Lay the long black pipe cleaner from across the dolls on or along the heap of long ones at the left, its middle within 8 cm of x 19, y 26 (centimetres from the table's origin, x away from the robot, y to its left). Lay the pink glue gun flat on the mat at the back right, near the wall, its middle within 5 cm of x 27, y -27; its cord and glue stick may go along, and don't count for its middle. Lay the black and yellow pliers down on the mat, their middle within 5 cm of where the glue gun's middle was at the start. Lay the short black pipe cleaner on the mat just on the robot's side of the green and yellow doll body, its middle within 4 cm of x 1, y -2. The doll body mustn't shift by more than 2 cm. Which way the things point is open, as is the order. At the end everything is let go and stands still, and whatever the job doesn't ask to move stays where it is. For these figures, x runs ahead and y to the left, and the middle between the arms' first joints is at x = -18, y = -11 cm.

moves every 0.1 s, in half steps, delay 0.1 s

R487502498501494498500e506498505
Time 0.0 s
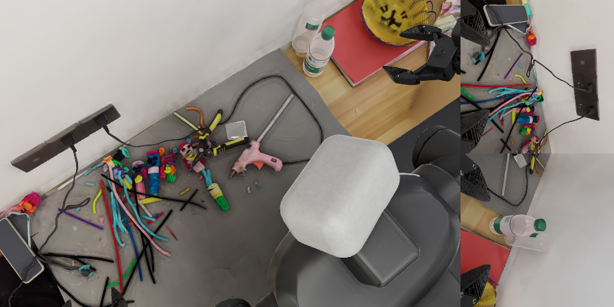C579 R596768368431559542550498586093e637749260 L422771229478560577596500527093e516749164

R455510490500482493500e522488514
R416526473501464486500e544478527
R383540447499448482500e558466540
R374556415497442480500e561460545
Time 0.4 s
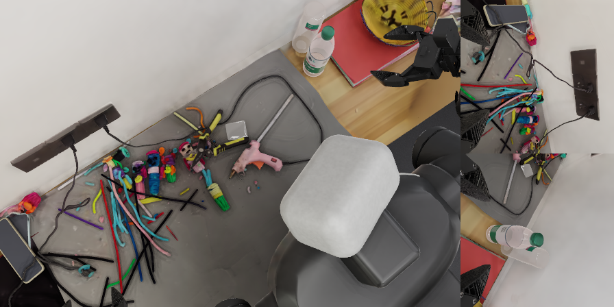C579 R582772363428564527530494595093e644745265 L422771229478560577596500527093e516749164

R381566391493440483500e559456545
R403568375491444486500e551456545
R432556386491454489500e540462537
R463538419491472491500e524476522
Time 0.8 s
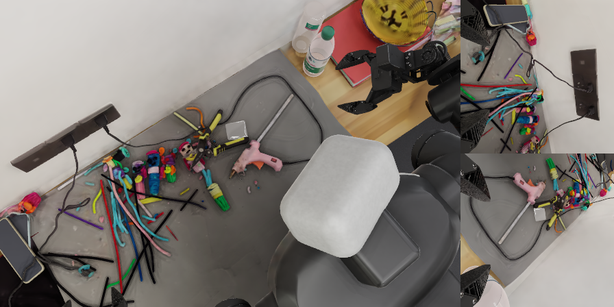C579 R562784342431572497493497600093e653738272 L422771229478560577596500527093e516749164

R485516462496488495500e510490510
R495504489
hold
hold
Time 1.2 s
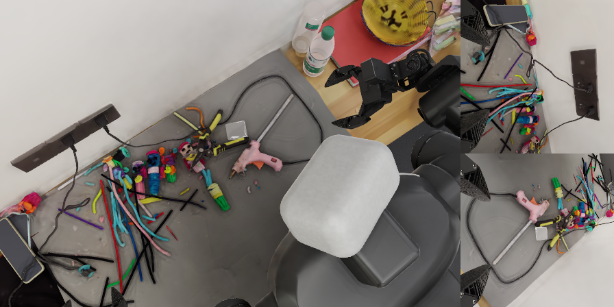C579 R560786337432573492487499599093e655737275 L422771229478560577596500527093e516749164

hold
R497504498e497504498
R484510495499496502500e489512505
R463516486496492505500e478526514
R445524480494486505500e466538523
R430528471494482505500e455546531
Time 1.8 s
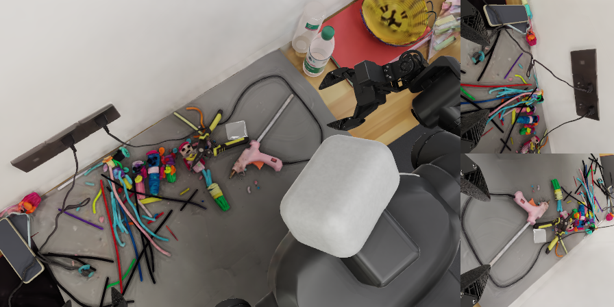C579 R556788335432572488483500599093e652739277 L422771229478560577596500527093e516749164

R413530467495476504500e446550540
R404532455495470504500e438552549
R398530450497466500500e430548553
R397530445500464497500e424544556
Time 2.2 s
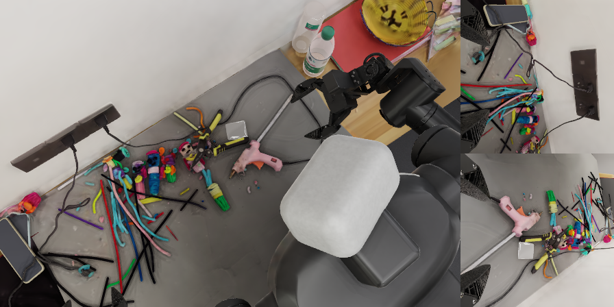C579 R539795328435571474466503594093e641749285 L422771229478560577596500527093e516749164

R399526442504460495500e421538561
R409526441507458493500e421528561
R420524447511458491500e422520560
R434524455513460489500e426514558
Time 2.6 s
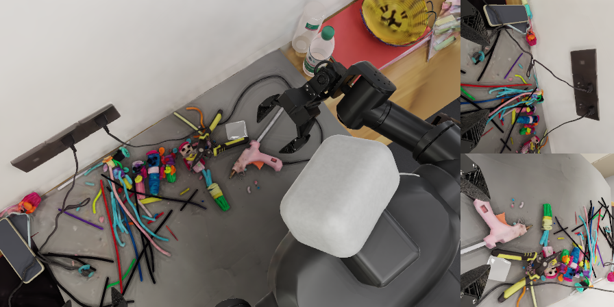C579 R522801317448576461442502581093e627755296 L422771229478560577596500527093e516749164

R448522462514464488500e432506552
R461520472517468487500e441502546
R471516482515474489500e452498539
R481512489511480491500e464496529
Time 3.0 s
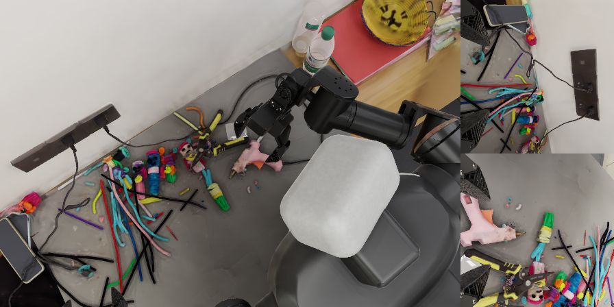C579 R513806311464584459424500566093e615757306 L422771229478560577596500527093e516749164

R489508495506488495500e478498516
R494502495503494500500e491500506
hold
hold
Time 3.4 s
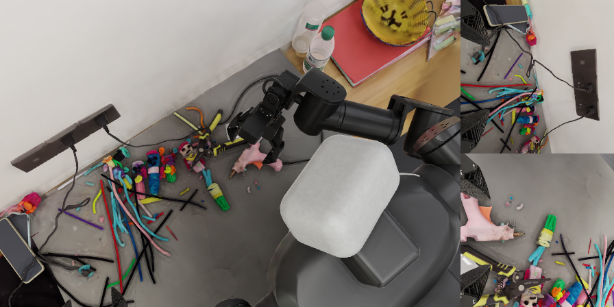C579 R511807310470587460420500560093e610756310 L422771229478560577596500527093e516749164

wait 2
L499500502e500500500
L497504508e500500500
L495508516502498501500e502500501
L494512528503496502500e503502502
L494516535505496504500e505502504
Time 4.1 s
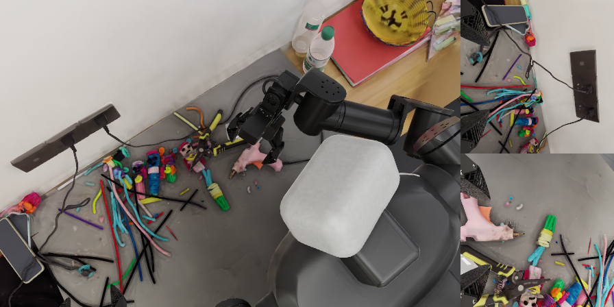C579 R511807310470587460420499560093e610756309 L420772231477560577596501529093e516749164

L497518542506496502500e505502504
L498522548506494502500e505502504
L497526555506492502500e505502504
L503526561508492503500e506502505
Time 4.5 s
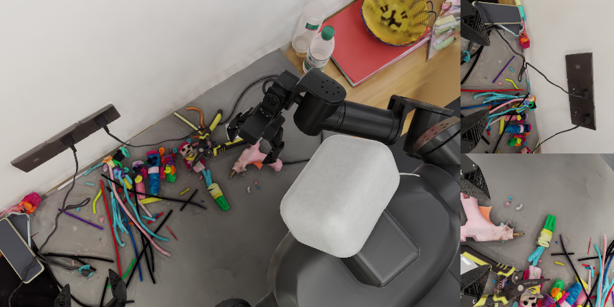C579 R511807310470587460420499560093e610756309 L418776240470555578594502535093e517749165

L507526565509492501500e506502505
L509528566508490499500e506502505
L513530567508488499500e506502505
L518530567508488499500e509502504
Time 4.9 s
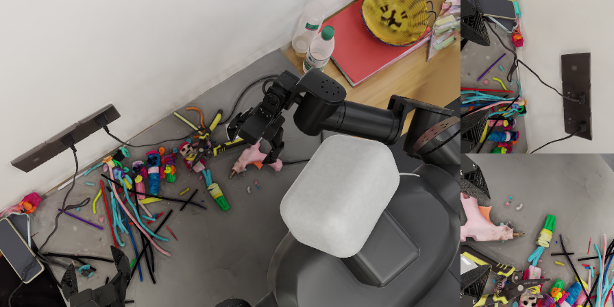C579 R511807310470587460420499560093e610756309 L418781253462550578590502543093e518750166

L525532568508486496500e511502505
L530534564507484493500e511502505
L538534560507484493500e514502505
L542534555506482492500e514500505
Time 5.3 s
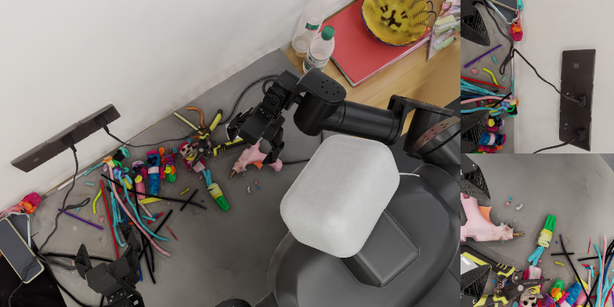C579 R511807310470587460420499560093e610756309 L421786264454548575585498553093e519750167

L547536551504482491500e514500505
L553536546503482490500e514500505
L559538541502482487500e514500505
L564538534501484486500e514500505
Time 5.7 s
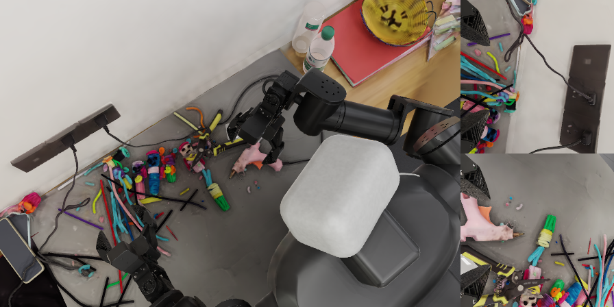C579 R511807310470587460420499560093e610756309 L429793272446549569576492565093e522751168

L566536528498484486500e514500505
L568536522496484485500e514500505
L570532519496484485500e512498504
L569528513495486486500e513498502
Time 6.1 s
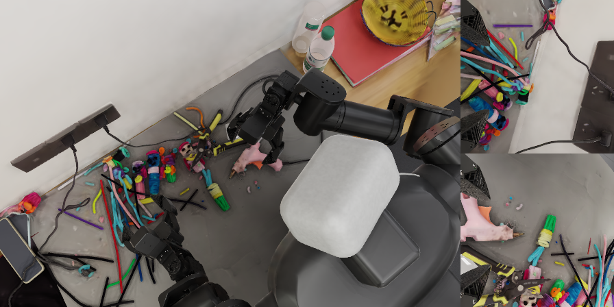C579 R511807310470587460420499560093e610756309 L440800276442556560565487575093e524750169

L570528509493488485500e513498502
L566524504493488485500e510498503
L562520500494490488500e510498503
L557518500493492490500e510498500
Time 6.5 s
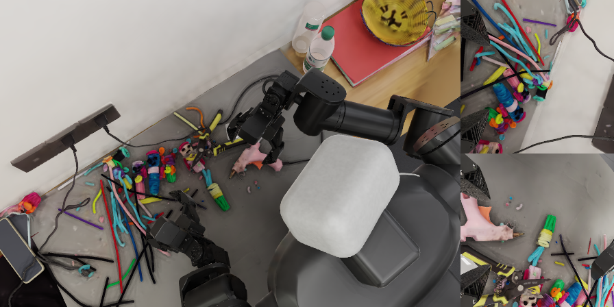C579 R511807310470587460420499560093e610756309 L454806277442564550555486582093e527750169

L550516499494494491500e509498501
L540510499496496492500e506498502
L530508497497496493500e504498501
L518504499e504500501
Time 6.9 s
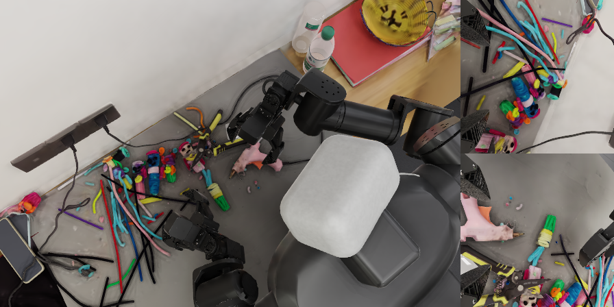C579 R511807310470587460420499560093e610756309 L461808276444569546552486584093e528750169

L509502501e502500501
hold
hold
hold
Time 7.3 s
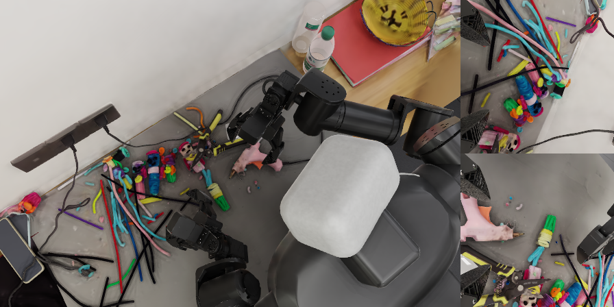C579 R511807310470587460420499560093e610756309 L462809276444570545551486585093e528750170

hold
R498510496500500500460 L495506506497486498460
R493518493500500500460 L491512513498474496460
R493524490500500497460 L491514526501470496460e503528554
R493522490500498497473e495494514 L491516523499470494460e488528551
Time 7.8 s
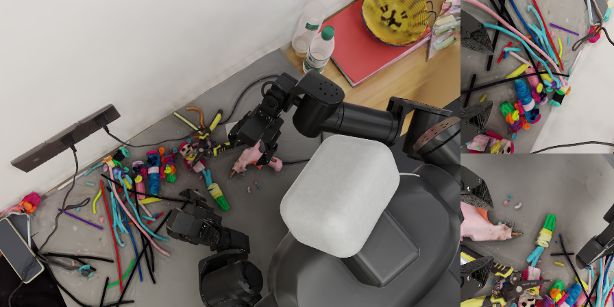C579 R510810309470587460420500559056e610756309 L461811277439571535537486592056e531753177

R491522491500498500488e497492518 L491516526498476496464
R496522495501498498495 L488514523501478496474
R497524493 L486516519501484498487e470520528
R493522493 L484518515501488498500e463518517
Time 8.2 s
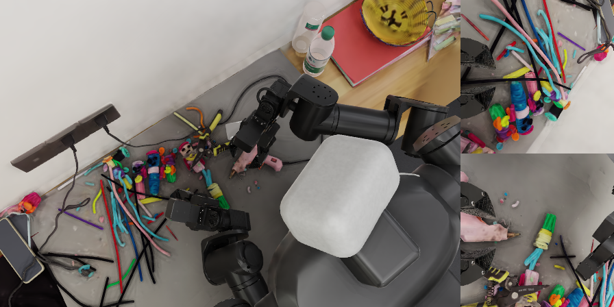C579 R508814306471587460419500558044e609756310 L458814281437573524521486597021e528757185

R493522493 L483520513
R494522491 L483518510
R496520492 L484514505e455508494
R497518493 L485512504e444508489
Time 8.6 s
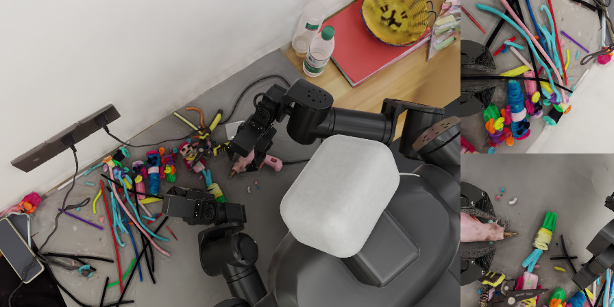C579 R506817305471587460419500558044e608757309 L456818283437574523518486597021e524759187

R500510497500500500460 L489504505498504503479
R500506500500500500460 L498502503499502502479
R502502501500502500465 L499500502500500500487
R502502501498502499469
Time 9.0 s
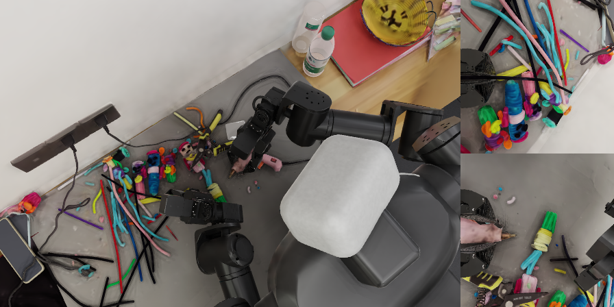C579 R506819304471587460419499558031e607757309 L455819283436574523519486597004e517760186

R502502501498500499469e501496508
R500502503500500500469
R503498502 L500490497500504497497
R503494502 L499480494497508493497
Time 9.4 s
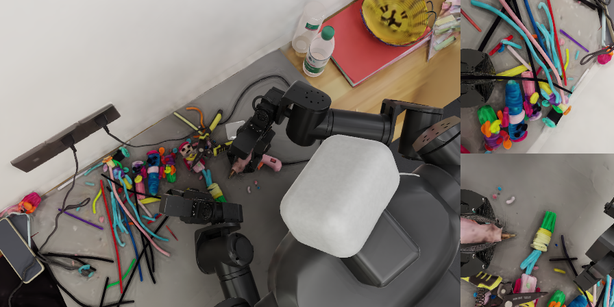C579 R506819304470587460419499558031e607757309 L455818283438575523520486597004e515760185

R503490500500502500490 L494474488496512492497e442494470
R503486500 L489474485497514493497e431490462
R503486500 L483476483498520499497
R502486501500502500490 L485482479498524499497
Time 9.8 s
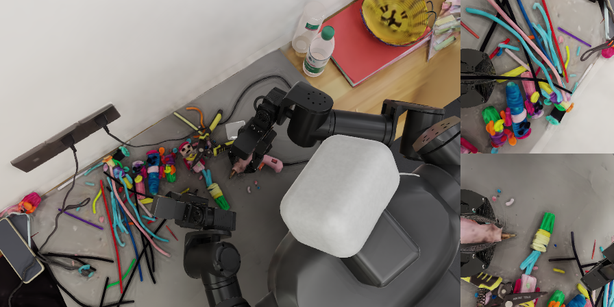C579 R506817304470587460419500559031e608757309 L455815281444578527527487595004e508759180

R502486501 L487490473497526498497
R502486501500504500490 L484490471498526499497
R502486504 L483490473498524499497
R502486501500504500490 L484492471496524499497
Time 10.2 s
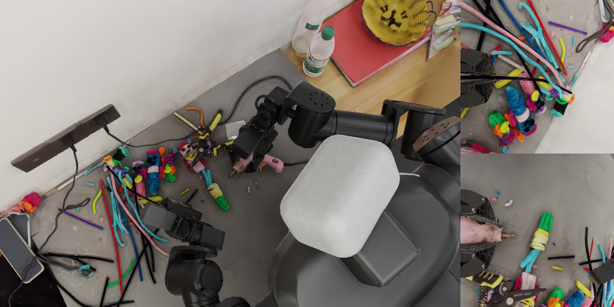C579 R507815304470587461421500561031e608757309 L453813277452580536544486589004e498754171

R500486503500506500490 L483490473497526500497
R502486501 L482490474497526500497
R502486501500506500490e507494510 L482492474496526499497
R502486504500508500490 L482492477497524498497
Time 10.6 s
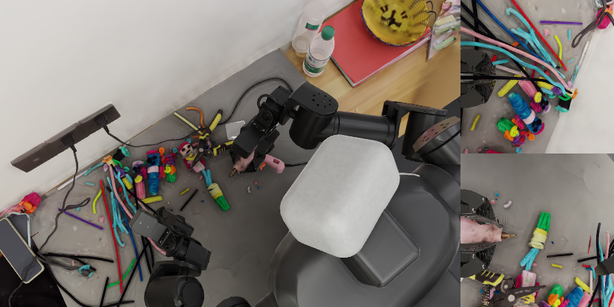C579 R507812304468587462424500565031e609757309 L450811272462581543561487578004e487746163

R500490500 L485494484497514500497
R500490500499504502490 L487494483497512500497
R500490503500506500490 L493494485497516498497
R500490503 L487490483497516500497
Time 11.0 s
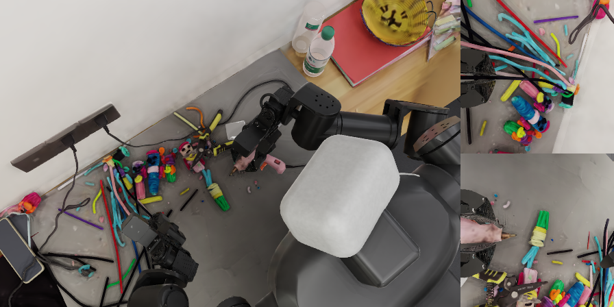C579 R507811304467587463426500567031e610756309 L448810270467582546568487572004e481740160

R499492502500504500490 L489490487497514500497
R500492503499506502490 L497492488498512499497
R500492500499506502490 L495490489500510500497
R499492502 L498492489497508500497
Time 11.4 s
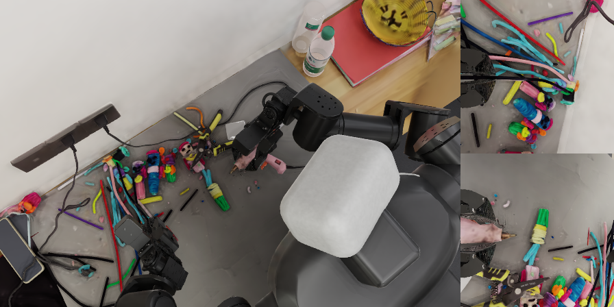C579 R508810305465587465429500570031e611757308 L446808267472583548575488565004e476735158

R499492502502504501490 L499490492497506500497
R498492503500506500490 L498490496500506500497
R497492500 L499490494
R497492500499502502490 L500492493498506499497
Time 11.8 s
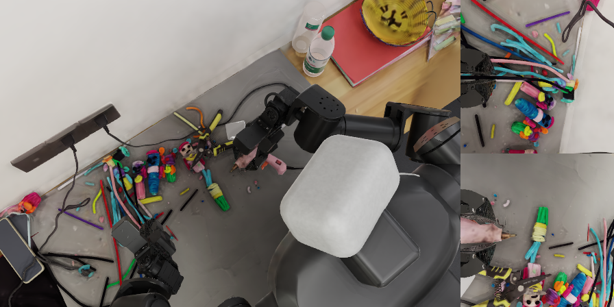C579 R508809305465587466431500572031e611757308 L446807266473583548577488563004e474732157

R499492502 L501492496498506499497
R499494502502504501490 L498492496
R499496502 L501496496
R498494499 L502496497500504500497
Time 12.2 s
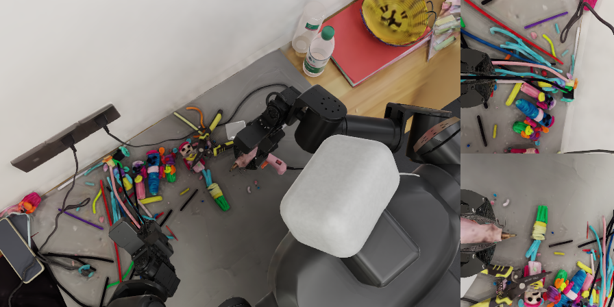C579 R508808306464587467433500574031e611757307 L445805265475584548578488561004e473731156

R498494499499502502490 L502494497
R498494499 L501492496500506500497
R499494502500504500490e501496508 L504494495
R499494502 L499494494497504500497
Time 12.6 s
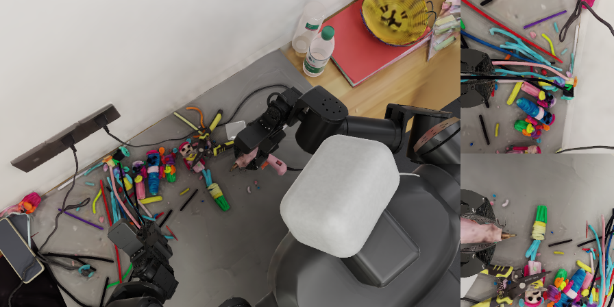C579 R508808306463587468434500576031e612757307 L445804265476584549580488559004e472729155

R499494502500502500490 L504492495498504499497
R500494500 L500490497
R498494499 L501496498
R498496499
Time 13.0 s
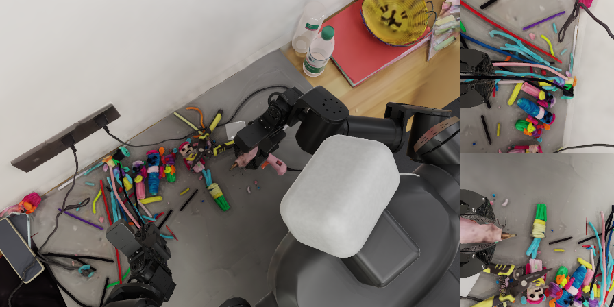C579 R508807306462587468435500576031e612757308 L445803264477584549580488558004e471728155

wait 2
R488498526500512503490e497500500
R470500599501542506490e484504501
R462504688503578507490e468506499
R485510741501600506490e458506499
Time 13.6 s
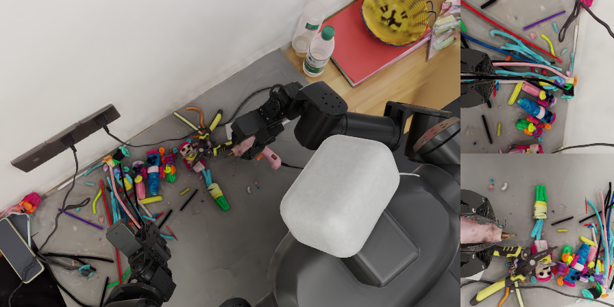C579 R505808319455586477452498588031e610757307 L445803264477584549581488558004e471728155

R526518736499602502490e458506499
R556524689495588496490e464504499
R548520611494556495490e476502500
R520508544496522499490e487500501
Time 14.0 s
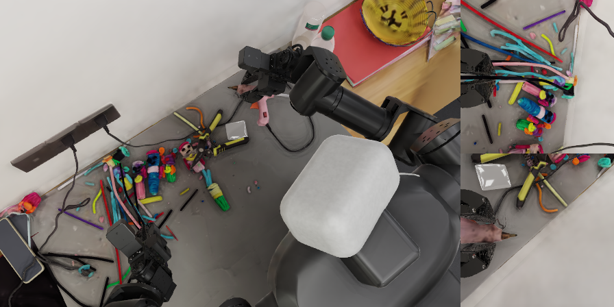C579 R510812360451587508515499599031e603758307 L445803264477584549581488558004e471728155

R501500508
hold
hold
hold
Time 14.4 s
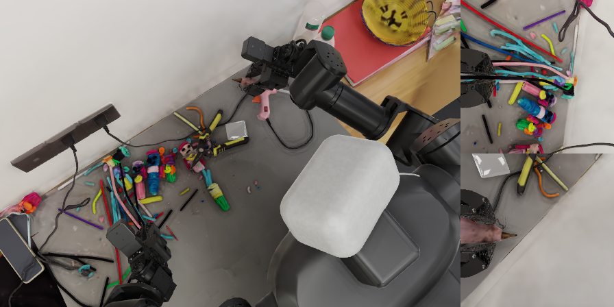C579 R512813364452587510520500598031e601758307 L445803264477584549581488558004e471727155

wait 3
L494502498500502500497e496494499
L479510492e491486496
L456520483502502501497e485474494
L437526474502502501497e480464490
L426528466502506501497e474456491
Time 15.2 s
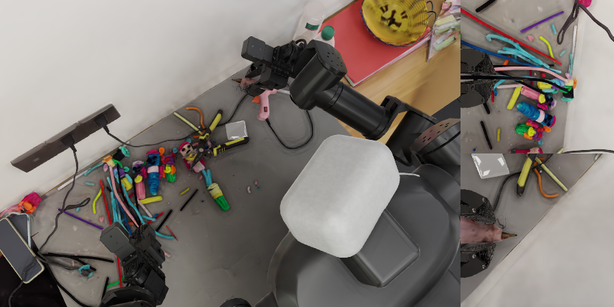C579 R512812363452587510520500598031e601758307 L441805263479583551582487555004e469724154

L417526464503510502497e469452495
L415522463504512505497e468450499
L423516464502516504497e469452502
L435510467500518503497e469458505
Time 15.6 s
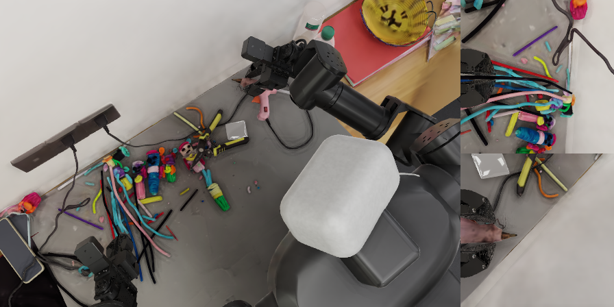C579 R512812363451587510520500598031e601758307 L425810256484581556588486545004e463714153

L443504473501518506497e474464508
L461500479500514503497e480472508
L477502484499508502497e488484503
L485500494e496494502
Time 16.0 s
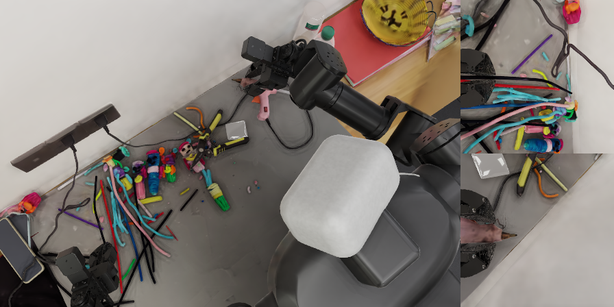C579 R512812363451587510520500598031e601758307 L418810252489581558593487535004e458709154

L494500498
L496498499
L497498500
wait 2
R499506502 L497508500
R500512500 L497516500
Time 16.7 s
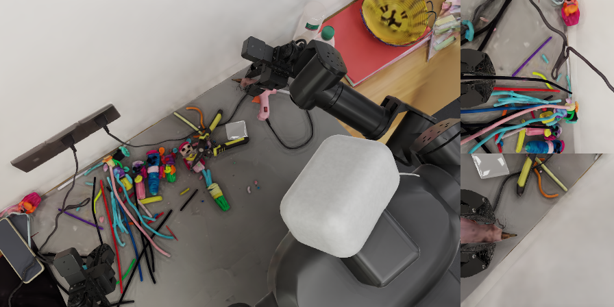C579 R511812364451587510520500598031e601758307 L417811252489580558593488535004e458708155

R503520500 L497520500
R503520500 L497520500
R503520500 L497520500
R503518500 L497520500
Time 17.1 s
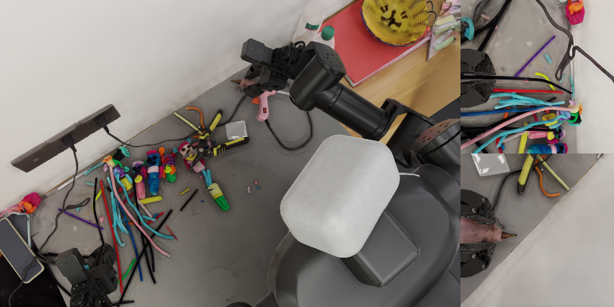C579 R511816364451587510520500598031e601759306 L417815252489581558593487535004e457709156

R503520500 L497516500
R502518501 L497514500
R503512500500502500514 L497508500500500500514
R503506500500502500511 L496502502500500500511
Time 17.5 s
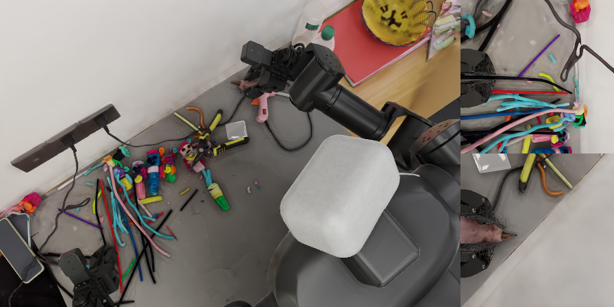C579 R511818364451587510520500598032e601759305 L417818252489581558593487535005e456709157

R503502500500500500510e505498506 L496498502500500500509
Re504496508 L498498503
R505502504
hold
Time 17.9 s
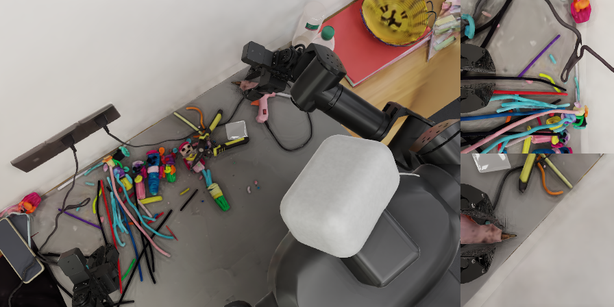C579 R511818364451586510521500598041e602759305 L417818252489581558593487535014e455709158

hold
R504492498 L500490497
R507480497 L500480493
R504470501 L503472492
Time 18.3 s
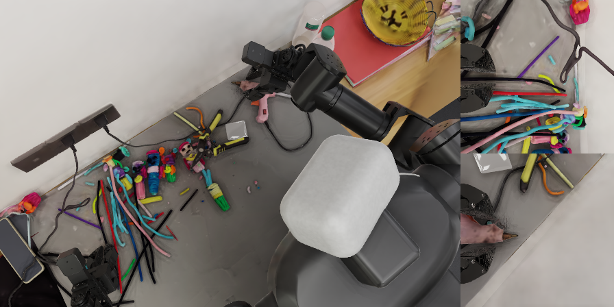C579 R512817363451587510521500598041e602759305 L416816252489581558593487535014e456709157

R506470502 L504474491
R506472502 L503472492
R507472500 L503472492
R507470500 L503472492
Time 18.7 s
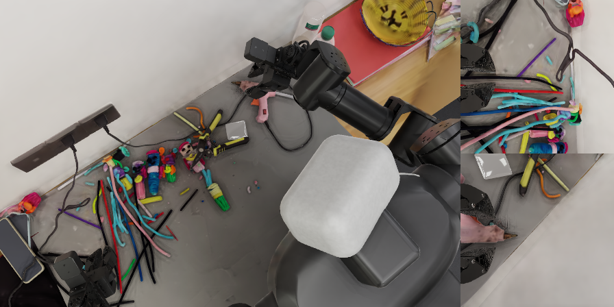C579 R513812363451587510521500598041e603758307 L417811250489581558593487535014e459708154

R506470502 L503474492
R503482502 L501484496
R502494501 L501494498
hold
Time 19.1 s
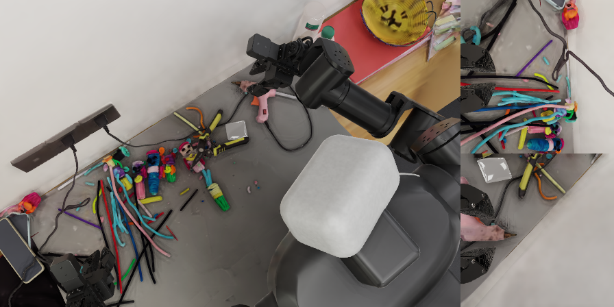C579 R514808363451586510521500598041e604757309 L417807249489581558593487535014e461707152

L502502497
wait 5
L504498505499504502500e496496502
L511494515495516506500e479484512
L523490534492534511500e457466528
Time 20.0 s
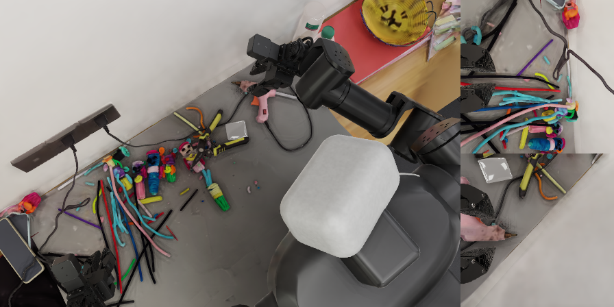C579 R514808363451587510520500598041e605757309 L418807250490581557594490532014e458705154

L540488554489550515500e436454547
L565492567487562515500e426452568
L595500577486570512500e423456585
L622508581489574509500e425464599
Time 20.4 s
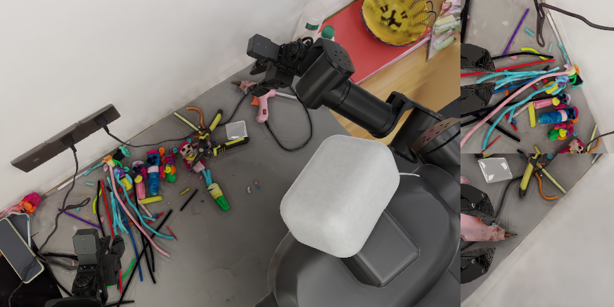C579 R514808363451587510520500598041e605757309 L429806261503586551600501492014e447698165

L642514573492576504500e434476608
L653518562493572500500e447488607
L643516542494560498500e459496597
L619512530498546496500e474504577
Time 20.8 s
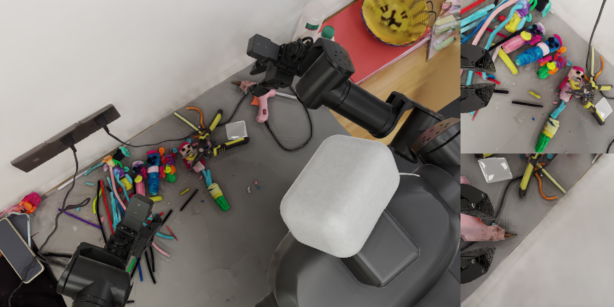C579 R514808363451587510520500598041e605757309 L454808273522588541587502451014e437694181

L578508515500530497500e486504547
L534504505498512499500e495502521
L510500503
hold
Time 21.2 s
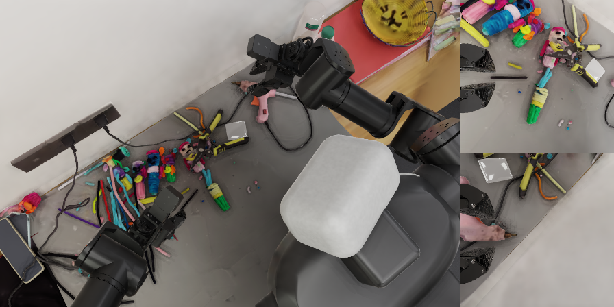C579 R514808363451587510520500598041e605757309 L466810276530588536577500436014e434695190

hold
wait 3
R473500456498480503500e507496507
R432502345489438509500e524488518
R430504246479408512500e538482525
